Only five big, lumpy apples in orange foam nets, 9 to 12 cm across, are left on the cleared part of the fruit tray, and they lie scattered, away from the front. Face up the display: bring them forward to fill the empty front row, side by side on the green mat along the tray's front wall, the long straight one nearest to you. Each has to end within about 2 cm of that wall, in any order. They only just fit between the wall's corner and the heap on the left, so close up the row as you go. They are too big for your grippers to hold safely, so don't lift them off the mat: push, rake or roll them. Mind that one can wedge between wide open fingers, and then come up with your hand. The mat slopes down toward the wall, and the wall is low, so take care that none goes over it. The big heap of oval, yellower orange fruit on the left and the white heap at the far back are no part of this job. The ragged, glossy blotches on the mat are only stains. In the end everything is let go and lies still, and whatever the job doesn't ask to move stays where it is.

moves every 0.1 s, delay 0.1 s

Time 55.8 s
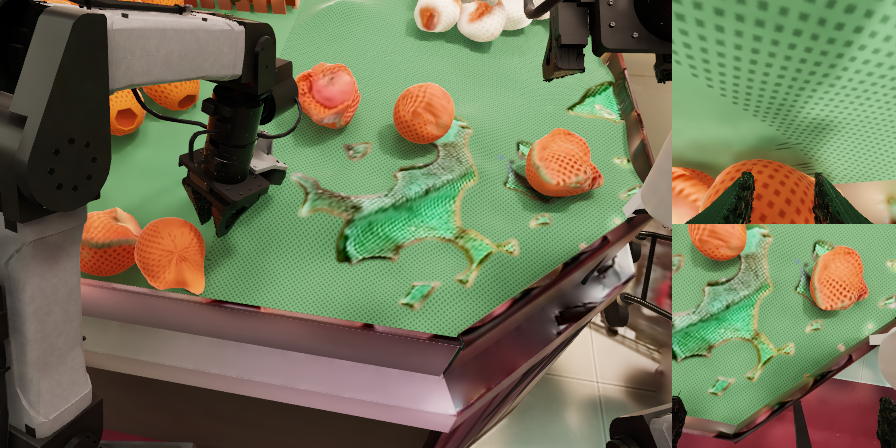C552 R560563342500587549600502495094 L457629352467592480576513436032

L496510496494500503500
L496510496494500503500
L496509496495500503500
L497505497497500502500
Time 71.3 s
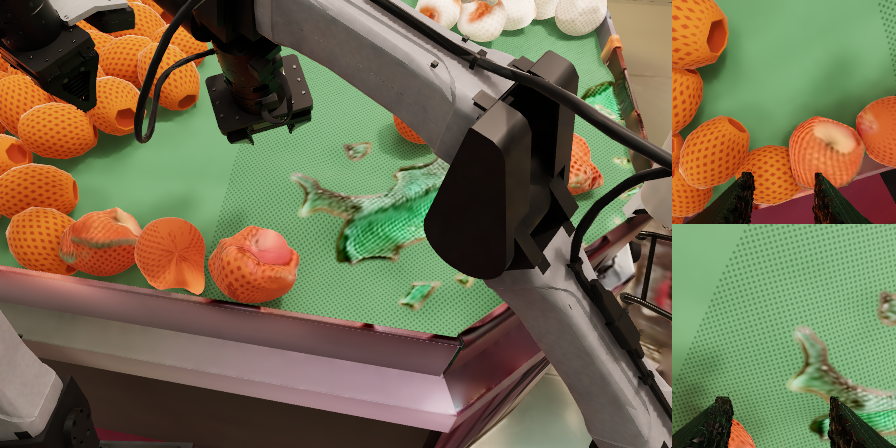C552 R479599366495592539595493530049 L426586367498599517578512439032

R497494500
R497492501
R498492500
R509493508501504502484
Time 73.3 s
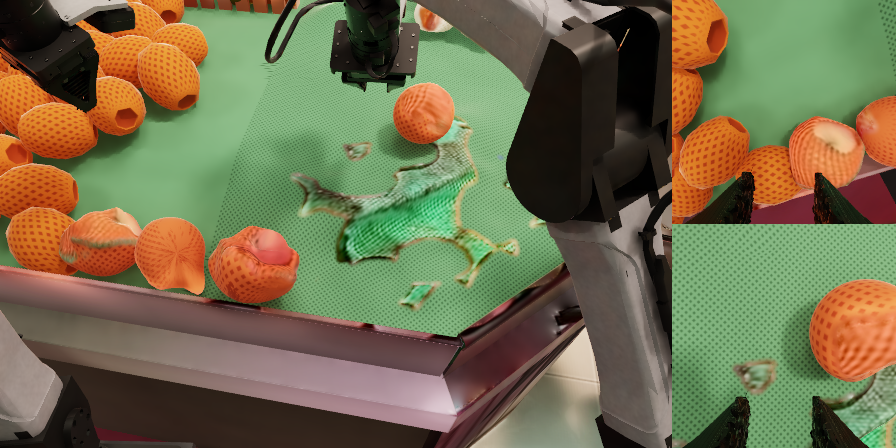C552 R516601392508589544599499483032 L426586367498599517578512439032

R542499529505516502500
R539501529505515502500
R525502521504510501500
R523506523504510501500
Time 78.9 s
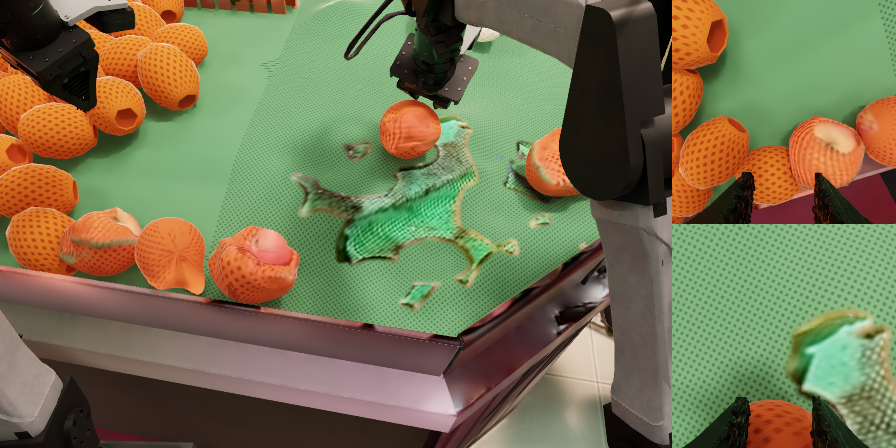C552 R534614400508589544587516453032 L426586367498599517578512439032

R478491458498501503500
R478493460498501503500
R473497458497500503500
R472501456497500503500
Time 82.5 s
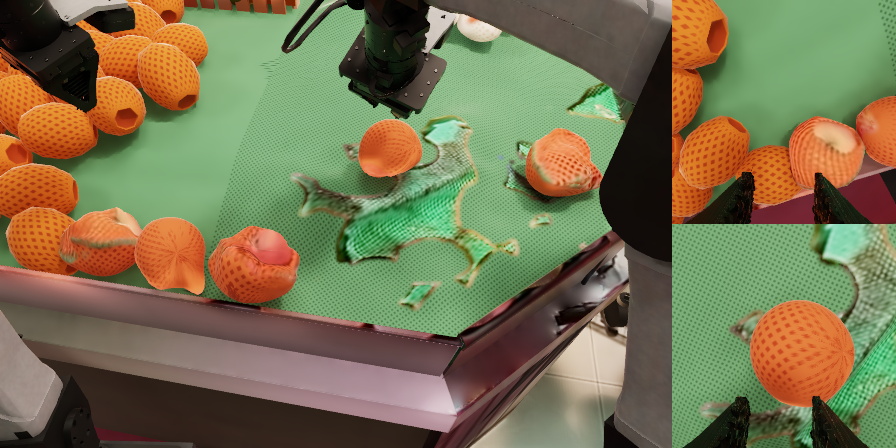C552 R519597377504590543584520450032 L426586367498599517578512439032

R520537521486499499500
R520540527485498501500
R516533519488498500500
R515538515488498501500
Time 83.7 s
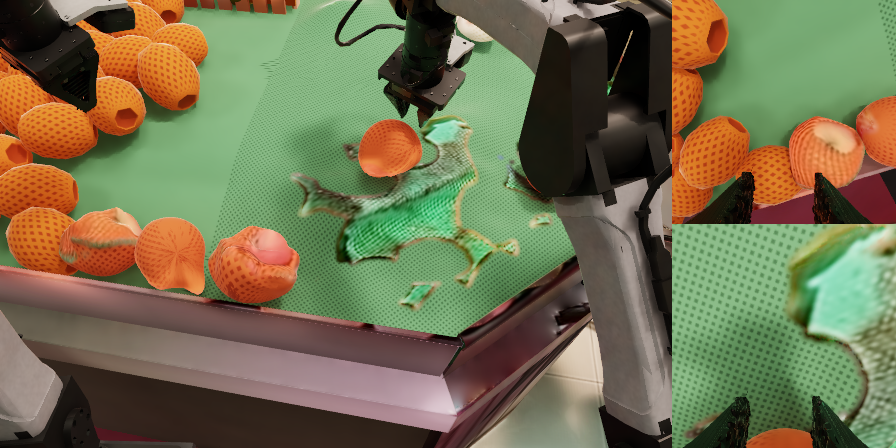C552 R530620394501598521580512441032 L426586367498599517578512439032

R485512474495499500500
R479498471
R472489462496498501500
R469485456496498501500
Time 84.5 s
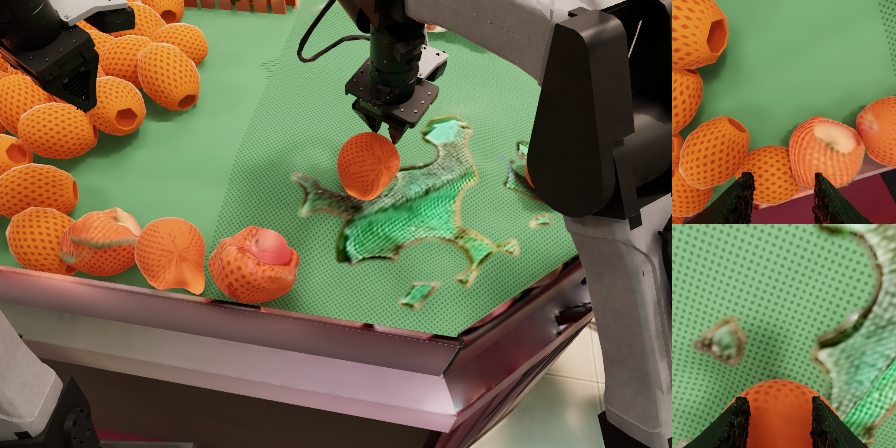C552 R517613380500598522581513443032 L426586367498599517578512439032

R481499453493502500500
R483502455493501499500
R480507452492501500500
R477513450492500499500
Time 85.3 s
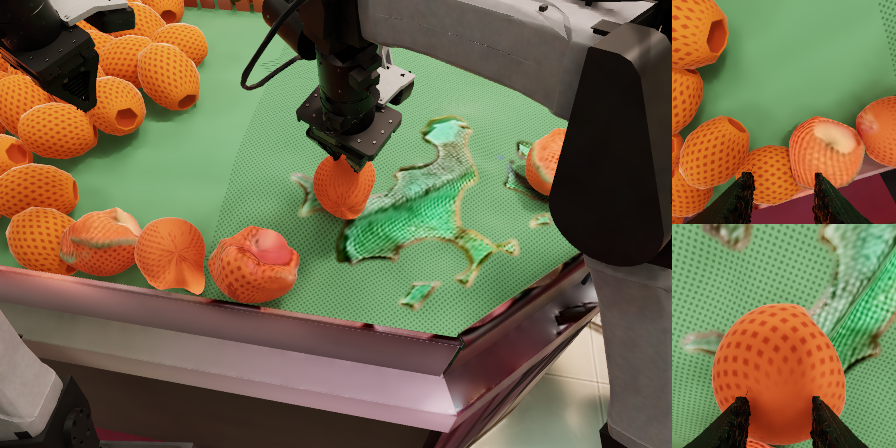C552 R504608360501597523581513443032 L426586367498599517578512439032

R490506475493502500500
R499483486493502499500
R504482492495502499500
R505491495495501498500
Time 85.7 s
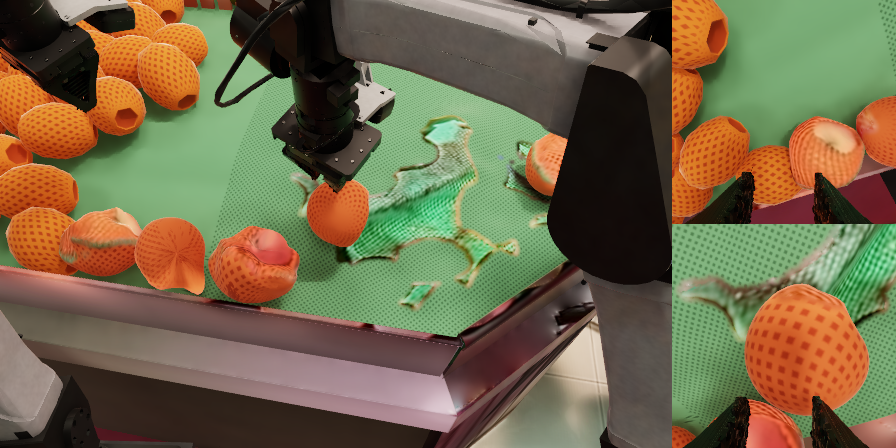C552 R498605354497598521581515444032 L426586367498599517578512439032

R510512491492501495500
R509514492493501495500
R506514495494501496500
R505513497495501497500
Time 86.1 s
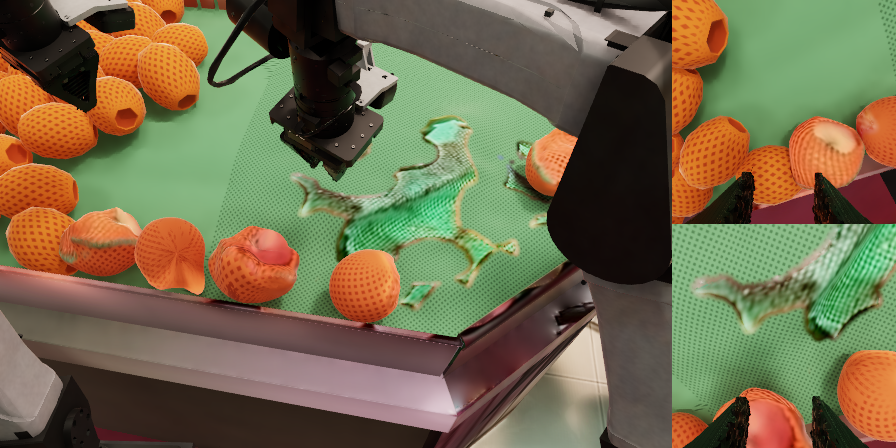C552 R498602353498598520581514443032 L426586367498599517578512439032

R504513498496501497500
R503511499497501498500
R502507500
R502505499
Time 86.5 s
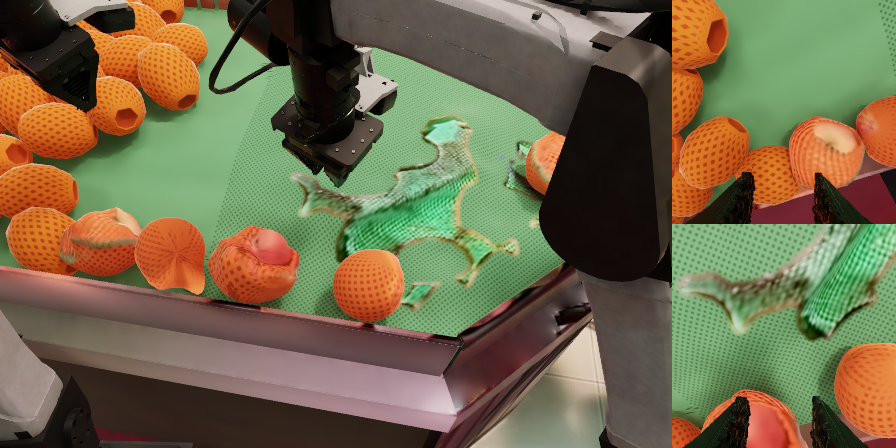C552 R499604352499598517581511443032 L426586367498599517578512439032

R502503499
R501502499
R501502499
R501502499
R501502499
hold
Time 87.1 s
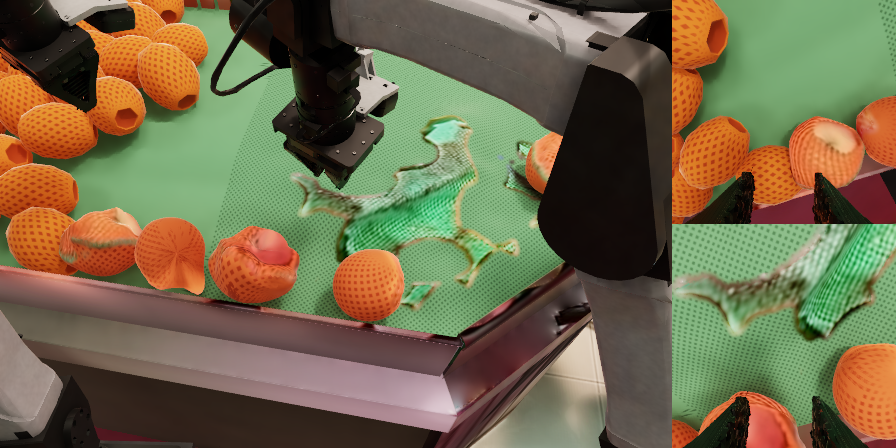C552 R499605352500599516581510442032 L426586367498599517578512439032

hold
hold
R505504497498504503500
R511509494495507506500
R517511492493512510500
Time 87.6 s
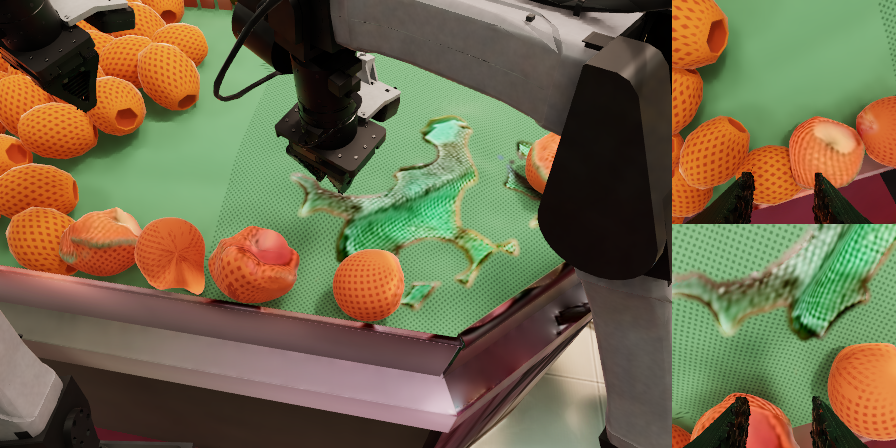C552 R501608350502599513580506441032 L426586367498599517578512439032

R517502494495516516500
R515492494497518520500
R513489495497518521500
R511492495496518521500
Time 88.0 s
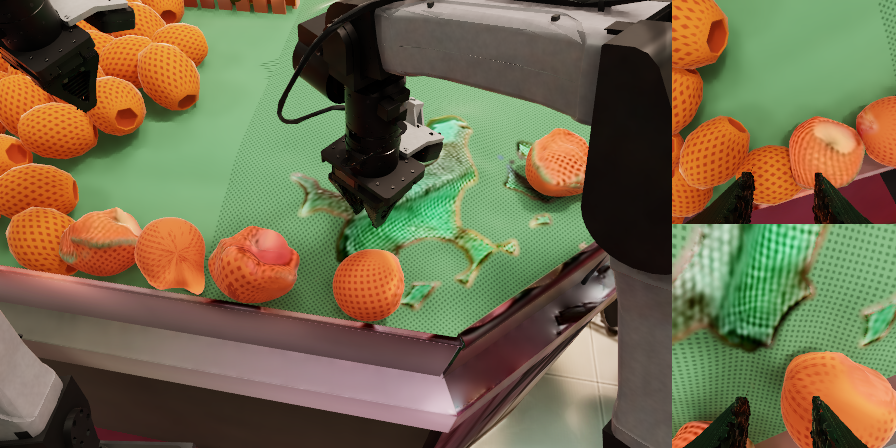C552 R511617346500600499570499429032 L426586367498599517578512439032

R511498494494518520500
R511501492493518518500
R510501492493518518500
R507502492493517517500
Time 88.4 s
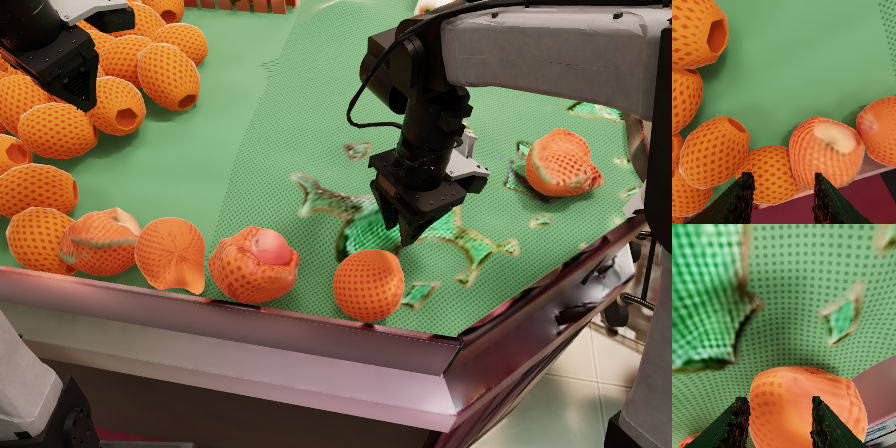C552 R521622341485598487551496414032 L426586367498599517578512439032

R506503491492517517500
R503505491491517516500
R502507490491517515500
R497509490491516514500
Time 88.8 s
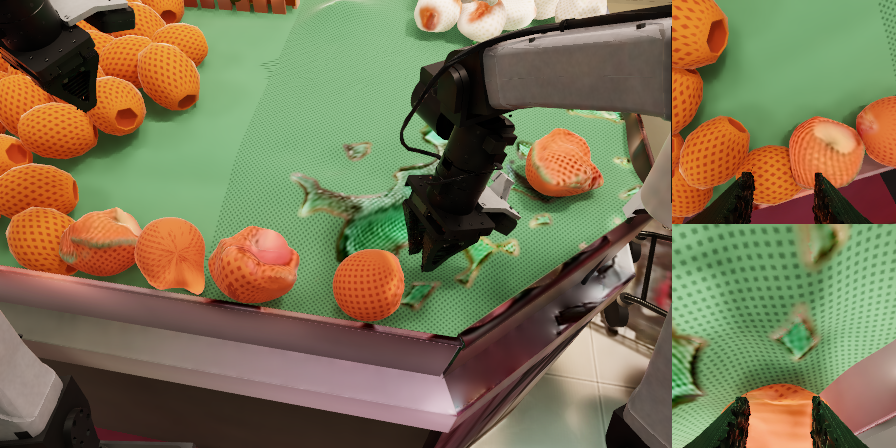C552 R527628336474594477536487408032 L426586367498599517578512439032

R493511489490515513500
R483507493493512511500
R475504495495509509500
R469497500498506507500
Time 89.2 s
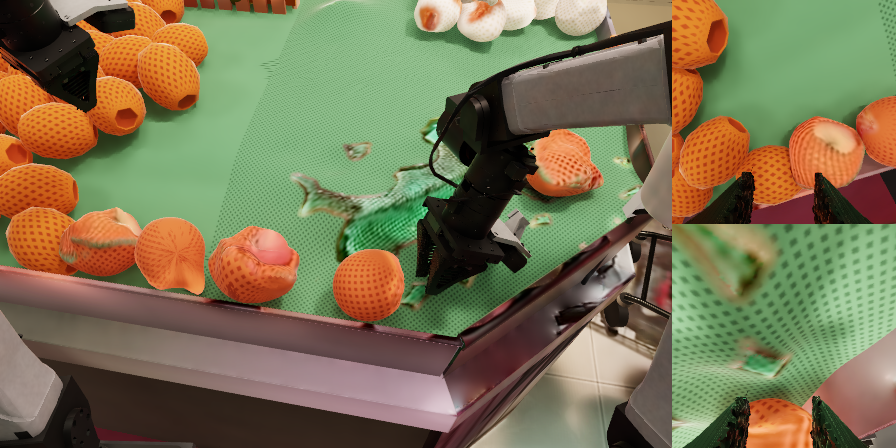C552 R528634331461587470521477405032 L426586367498599517578512439032

R466490502499503506500
R462482505500502505500
R459476510501502504500
R454473510501501504500
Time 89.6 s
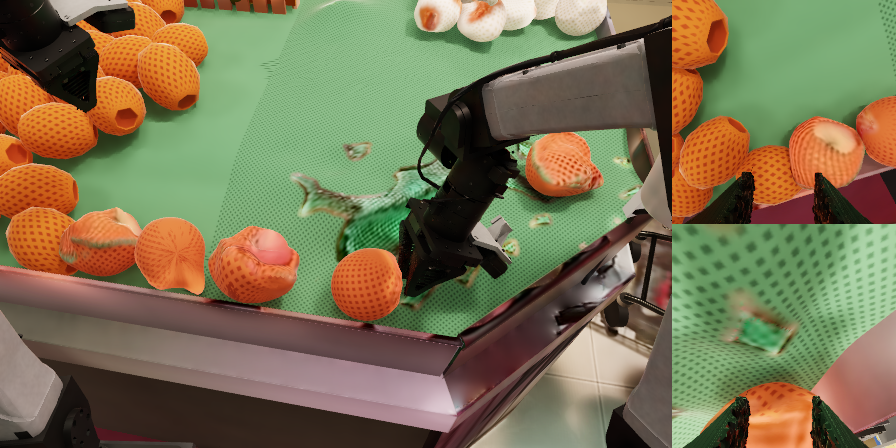C552 R521633331459586471518476405032 L426586367498599517578512439032

R453473505499500504500
R463480502498501505500
R467484500498501505500
R470487498498501505500
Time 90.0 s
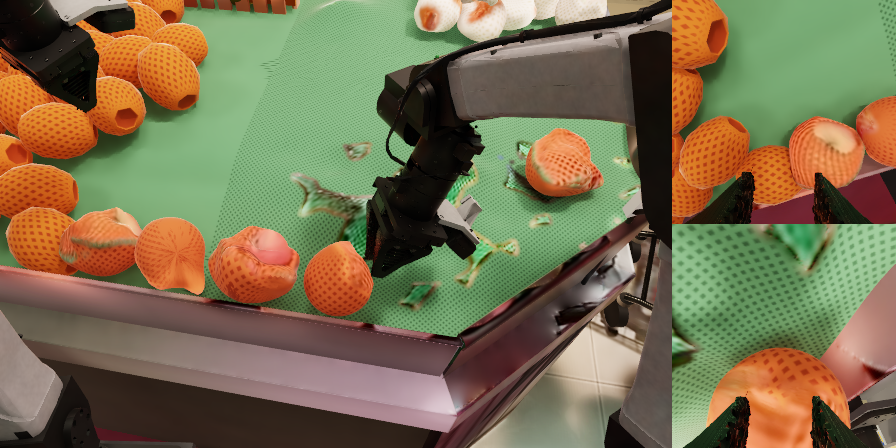C552 R512627334459587472517477404032 L426586367498599517578512439032

R470488498499499505500
R470488498500498506500
R481478501500498506500
R490465505500498506500
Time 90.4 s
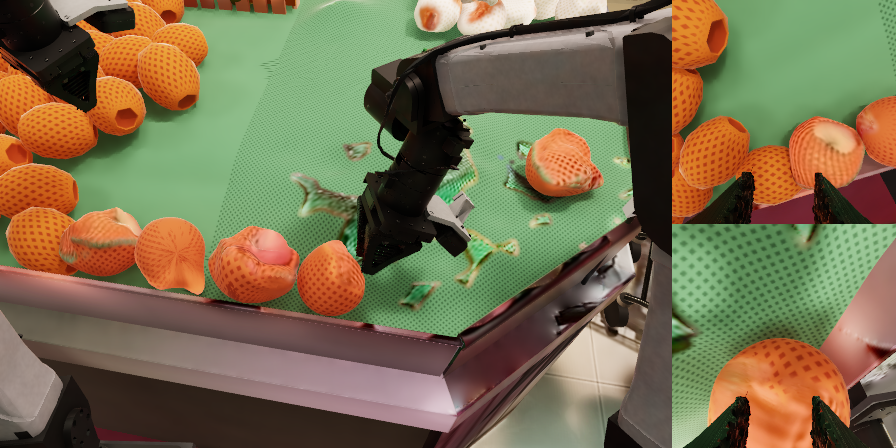C552 R509625334460587472515476404032 L426586367498599517578512439032

R490466505500498507500
R492474502500498506500
R496485494499497504500
R497488495499497503500
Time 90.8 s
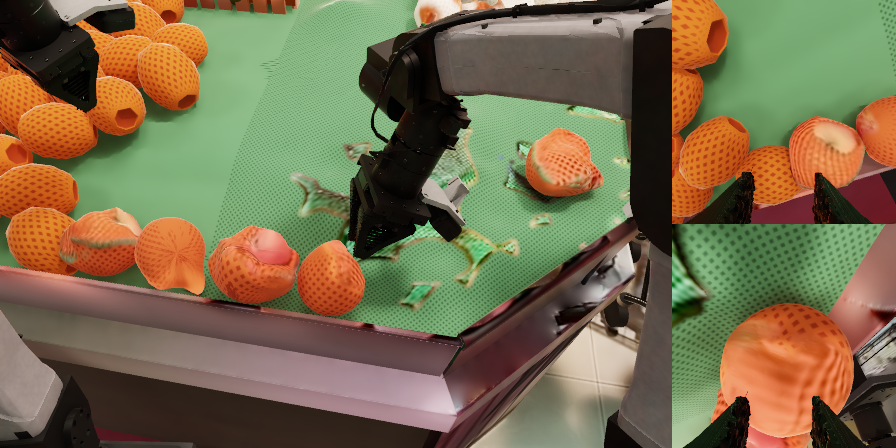C552 R507620336457586472516477404032 L426586367498599517578512439032

R496488496500497504500
R495488497500497504500
R495489499501498504500
R496491500502498503500
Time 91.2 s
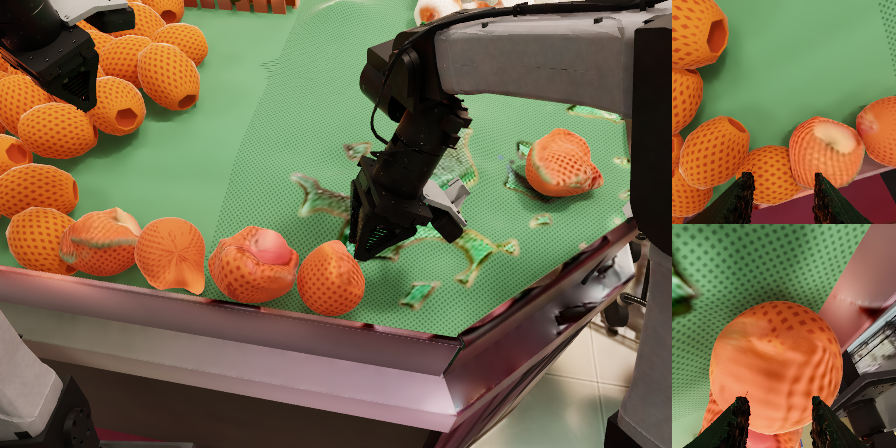C552 R506619335457585470517475405032 L426586367498599517578512439032

R498494500
R498495500
R499495501
R499496501
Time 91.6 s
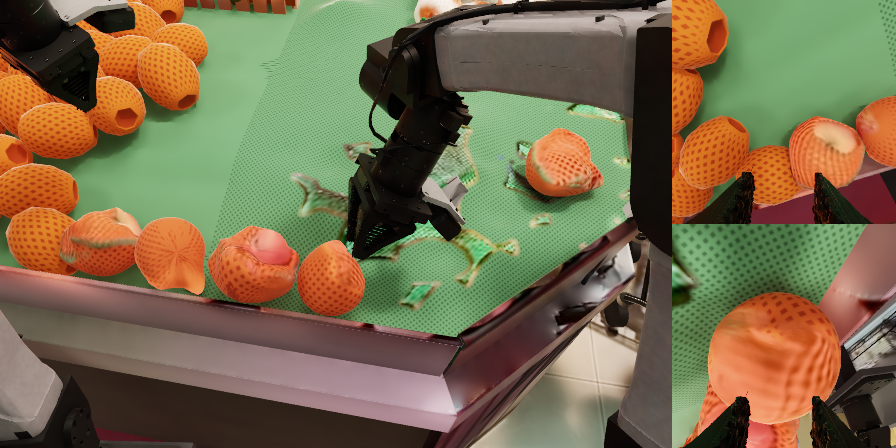C552 R506618334456584470519476405032 L426586367498599517578512439032

R500497501
R500497500
R500497500
hold
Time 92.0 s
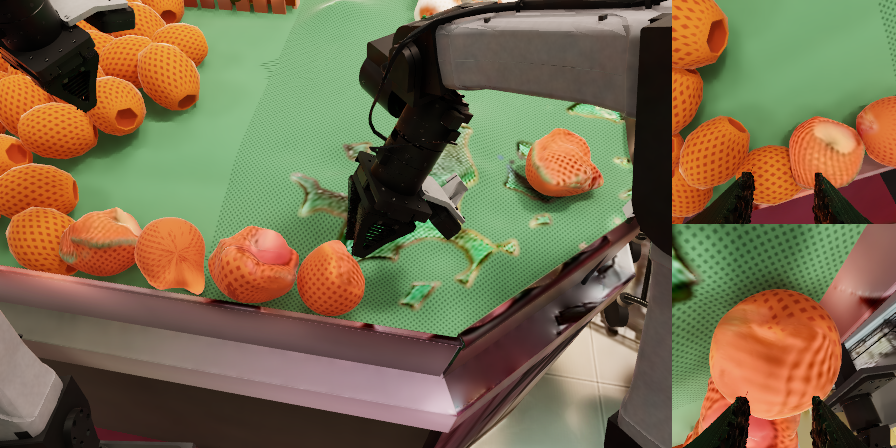C552 R506617335456584470519476405032 L426586367498599517578512439032

hold
hold
hold
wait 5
R512499509503498497516
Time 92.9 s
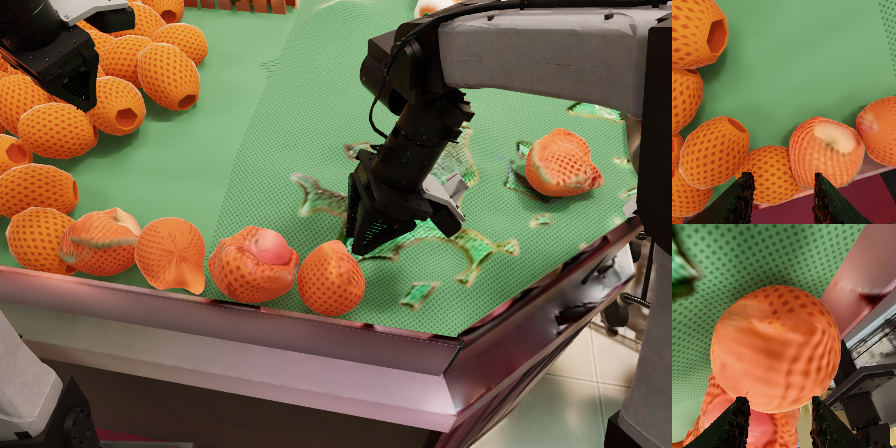C552 R506616335455585471519477405032 L426586367498599517578512439032

R523496518506494494516
R533494526508491491509
R540496531509489489500
R544504528508488486500
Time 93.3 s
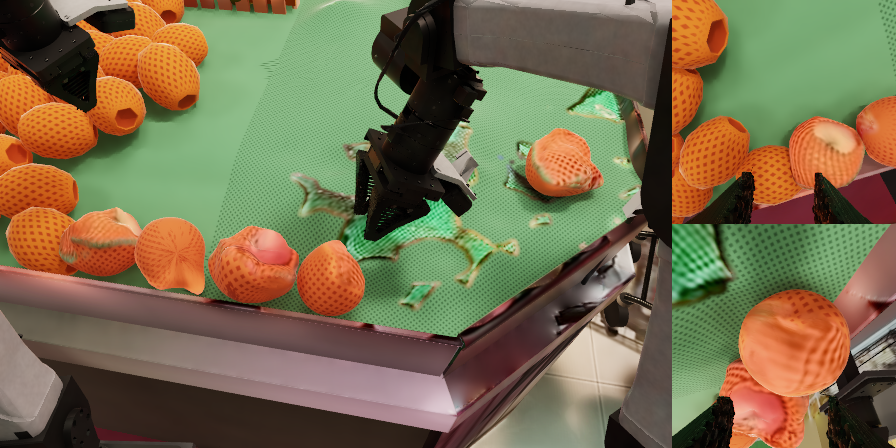C552 R510612341457587477522485404047 L426586367498599517578512439032

R535513516503489487500
R536516516502489486500
R538514519502488485500
R543512527504487485500
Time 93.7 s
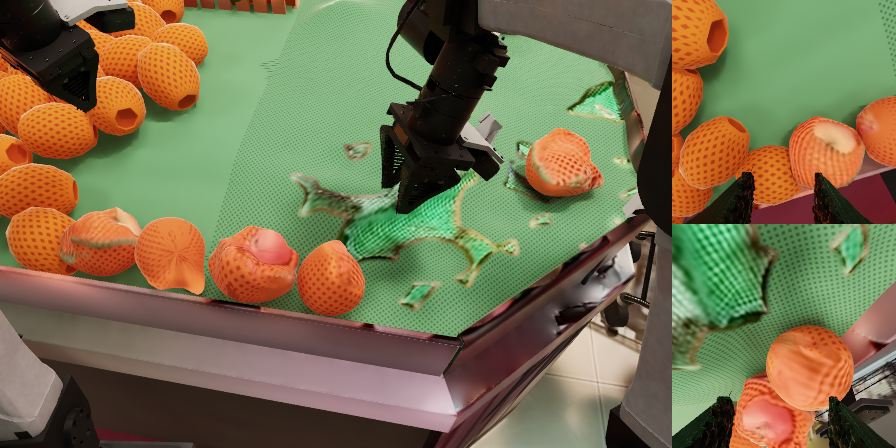C552 R518610347464591480529491405047 L426586367498599517578512439032

R536513521503489487500
R536514519502488486500
R538514520502487485500
R543514527503487484500
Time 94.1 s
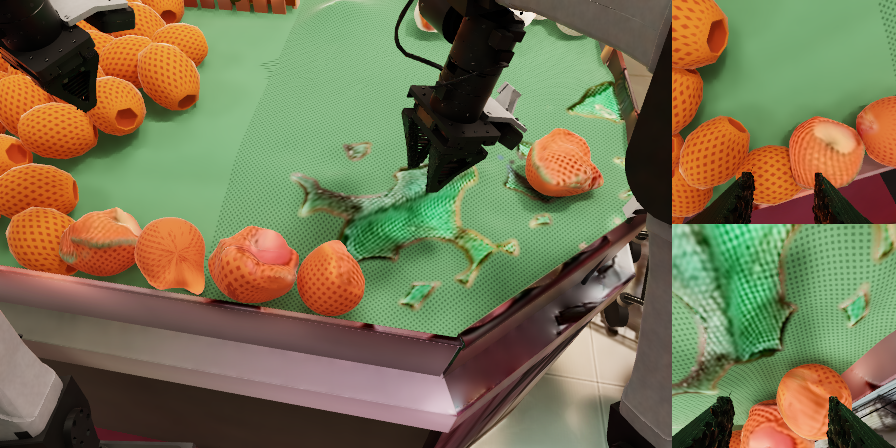C552 R527609354474595485536495407047 L426586367498599517578512439032

R537515521501490486500
R538516521501489485500
R539516522502487485500
R544515528504486484500
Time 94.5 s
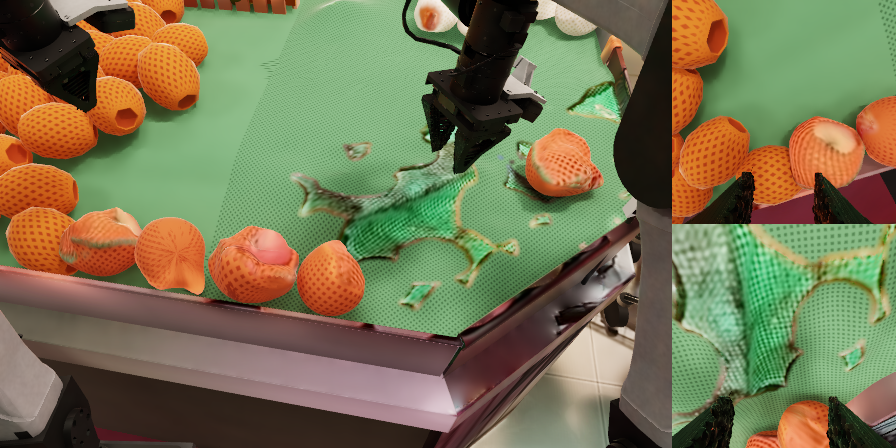C552 R537609363485598490545498411047 L426586367498599517578512439032

R537515521502490486500
R537516522501489485500
R539517524501488484500
R544517530502487483500
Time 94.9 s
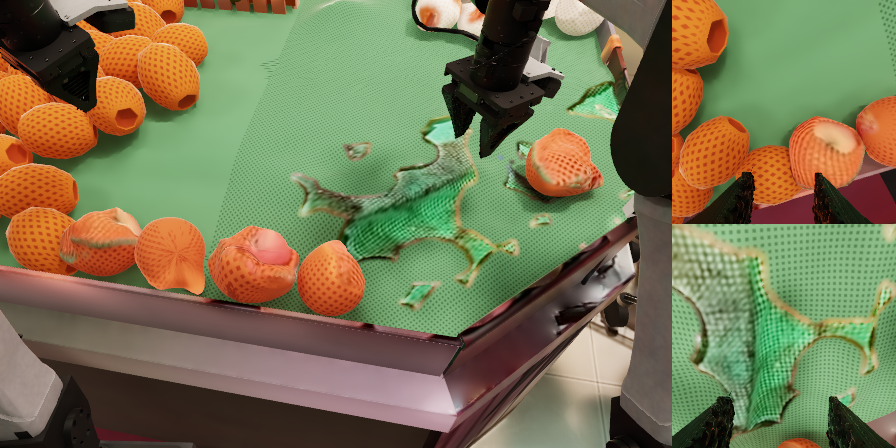C552 R546608370495600495553499415047 L426586367498599517578512439032

R538517522501490485500
R539517522500489484500
R540517525500488483500
R545518532501487482500
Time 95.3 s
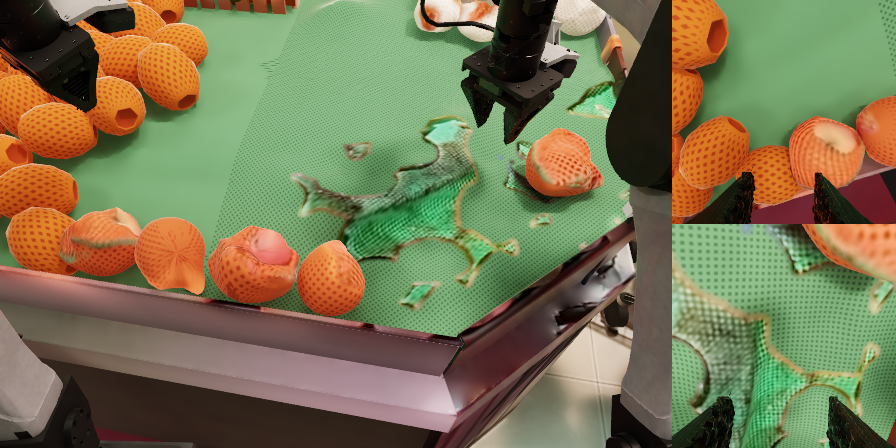C552 R555609376505600500561497420047 L426586367498599517578512439032

R539519524499490484500
R540519523498490484500
R541519526499488483500
R546519530499487481500
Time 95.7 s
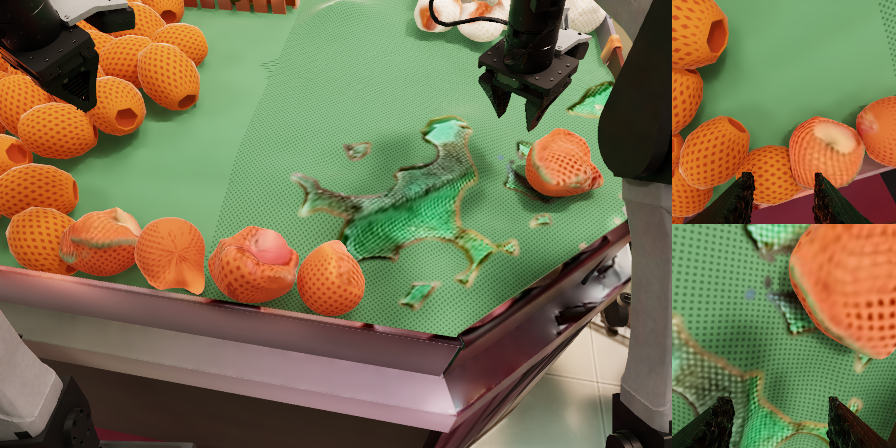C552 R564610383515599504567493426047 L426586367498599517578512439032

R540519523498490484500
R541520525498490483500
R540520526498490483500
R540520528499490483500
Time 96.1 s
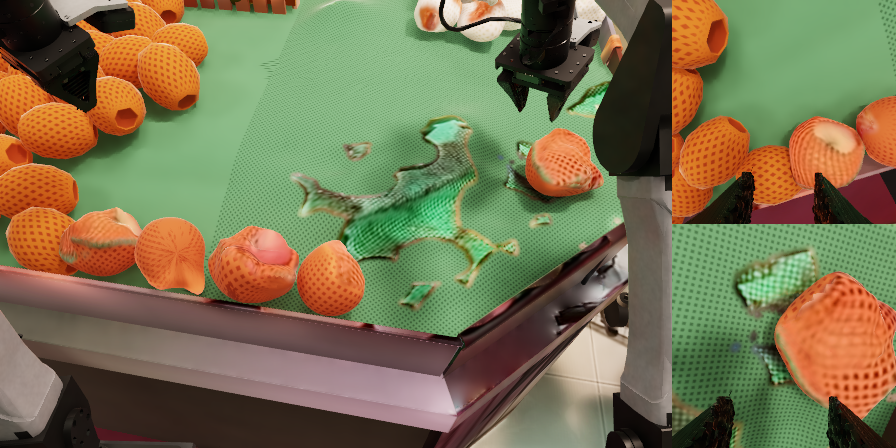C552 R573612388524597505572486432047 L426586367498599517578512439032

R538521525498491484500
R531519519498493487500
R527517519500494488500
R525517518500495488500
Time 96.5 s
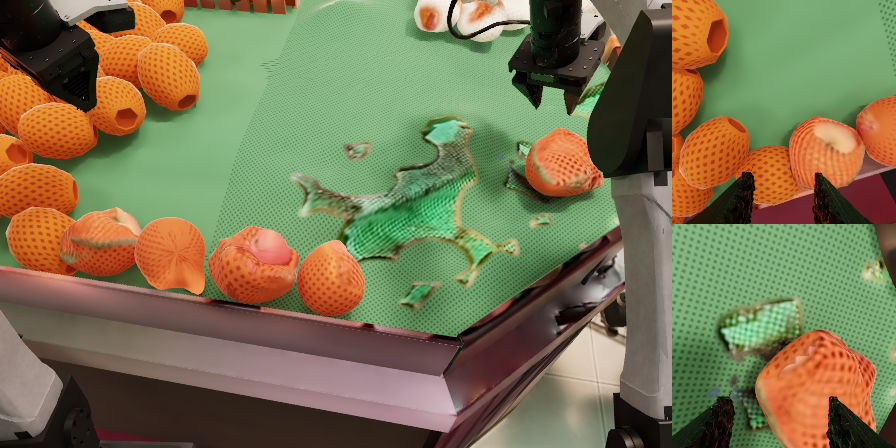C552 R581614394532594507576478439047 L426586367498599517578512439032

R524517518500495489500
R524519517500496489500
R523519517500497490500
R522518517501498490500
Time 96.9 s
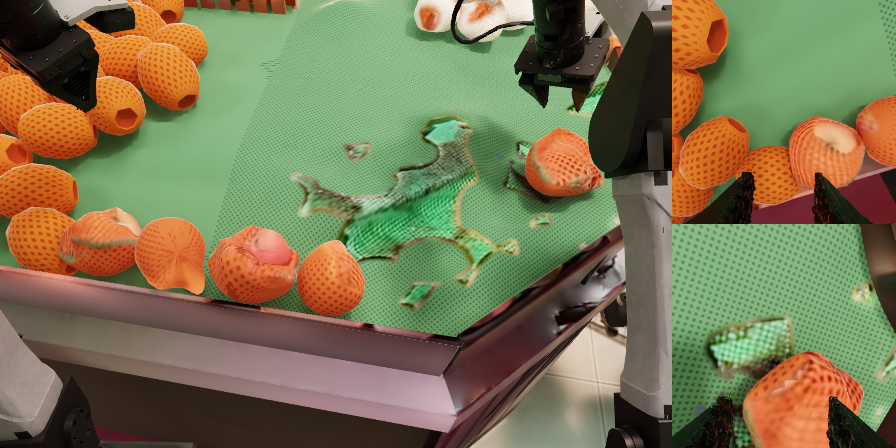C552 R584614396536593508578475443047 L426586367498599517578512439032

R521519516500498491500
R520519516501498491500
R518517514501498492500
R516516513501499492500
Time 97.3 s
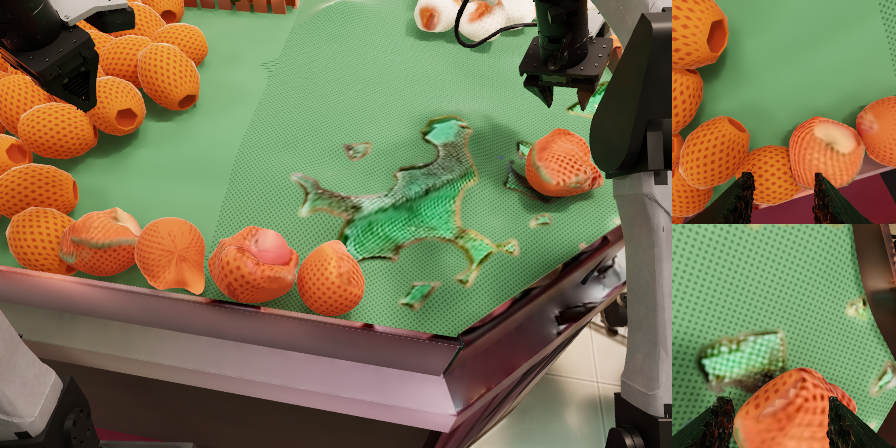C552 R587615397538592510579473444047 L426586367498599517578512439032

R514517510499500493500
R514517508499500493500
R513517508499501493500
R513517508499501493500
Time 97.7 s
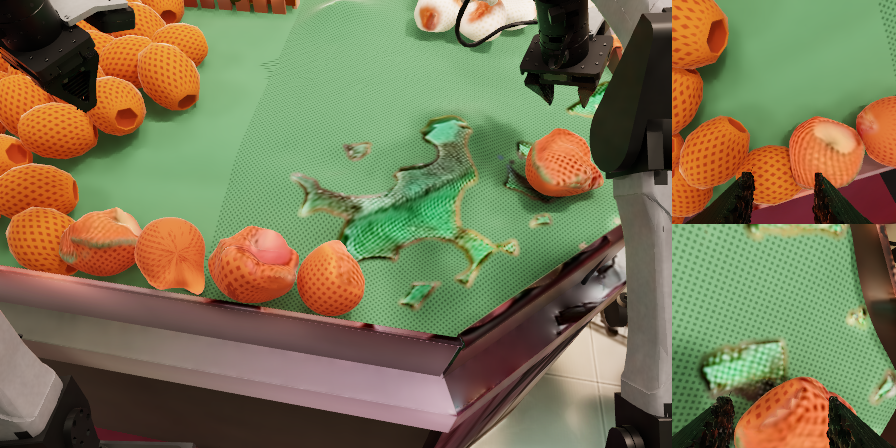C552 R587615398539591511579473445047 L426586367498599517578512439032

R511516506499501494500
R508510505500500496500
R505500504
R502498502
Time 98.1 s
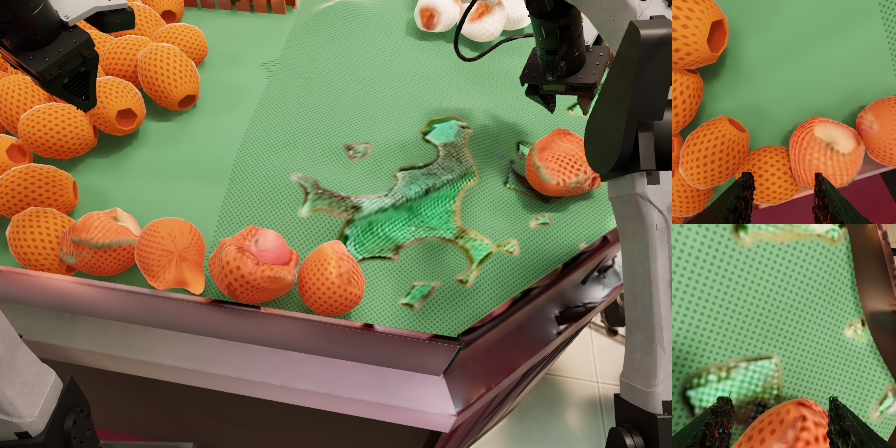C552 R590620400544589509577468445047 L426586367498599517578512439032

hold
R499499498
R499500498
R499499498
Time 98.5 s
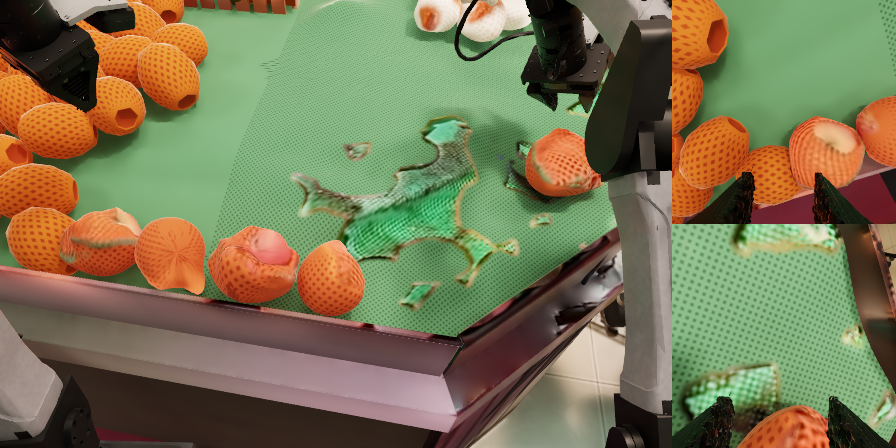C552 R591620400545589510577467445047 L426586367498599517578512439032

R498499499
R499498499
R499498499
R499498499
R499498499
R499498500
R499497500
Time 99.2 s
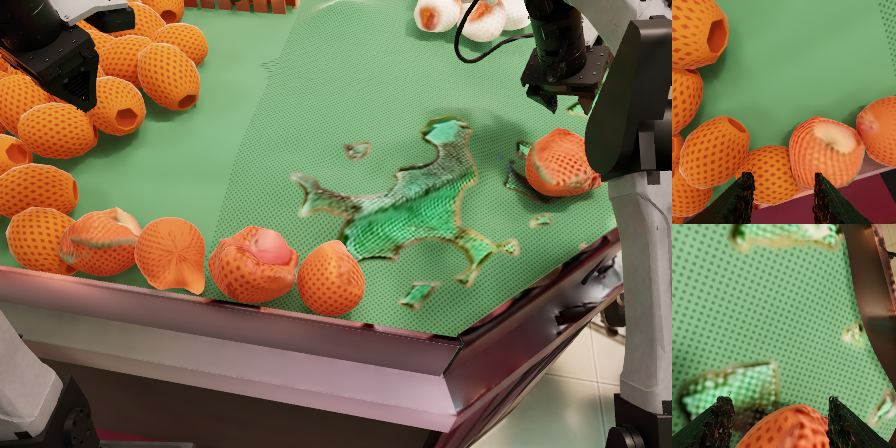C552 R591620400545589509577467445047 L426586367498599517578512439032

R499497501
R503511498497500501500
R508525496494500502500
R509526496494500502500
R512538494490500502500
R512549493488500503500
